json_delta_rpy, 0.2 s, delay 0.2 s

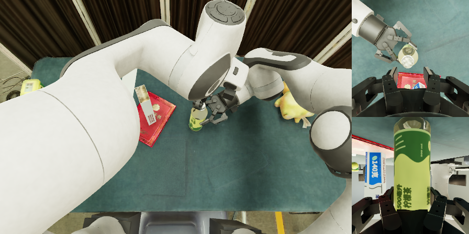R 461 -59 114, -55 82 -19, -83 -56 0, 55. L 456 -51 279, 0 0 -100, -95 32 0, 47. Camera 161 11 864, 36 2 -93, 8 -100 1

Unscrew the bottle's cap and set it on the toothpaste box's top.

{"right": {"position": {"x": 0.8, "y": 0.7, "z": 0.7}, "rotation": {"roll": 0.3, "pitch": 0.0, "yaw": -0.3}, "grip": 0.18}, "left": {"position": {"x": -0.7, "y": 0.1, "z": 0.0}, "rotation": {"roll": -0.1, "pitch": 0.1, "yaw": 0.0}}}
